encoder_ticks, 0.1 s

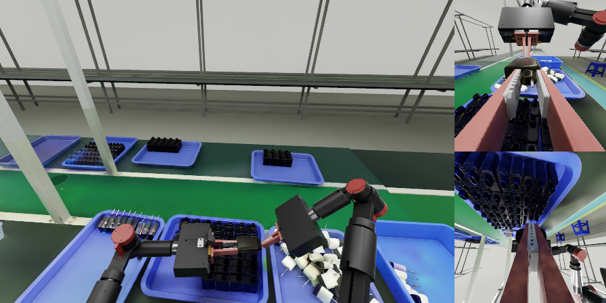R joints 142 -113 -52 -76 2 126 80, 466 -110 176, -6 70 -71, -100 -8 0, 0. L joints -100 -113 91 -88 -65 85 82, 454 -11 170, 6 -100 -2, -100 -6 0, 17. Torso joints 565. Base. Camera 101 0 709, 86 2 -51, 3 -100 1
3663,758,1455,1186,2066,3481,2961,0,914,758,3080,1051,1305,3017,2983,17,565,0,0,2048

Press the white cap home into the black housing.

3662,747,1451,1187,2064,3471,2967,0,914,758,3080,1051,1305,3017,2983,0,565,0,0,2048
